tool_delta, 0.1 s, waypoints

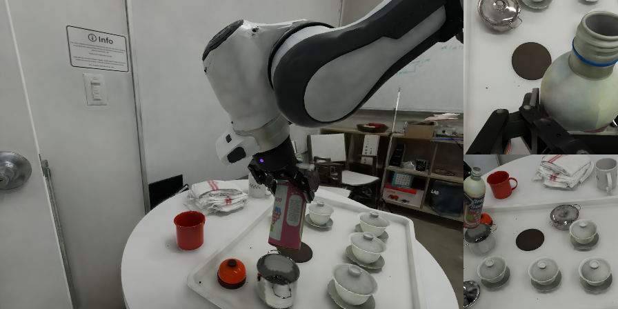R 134 209 445, 44 83 35, 77 -14 -62, 67. Camera 435, 0 26 97, 100 -2 0

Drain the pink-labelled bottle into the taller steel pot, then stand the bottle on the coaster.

R521492523505515502461
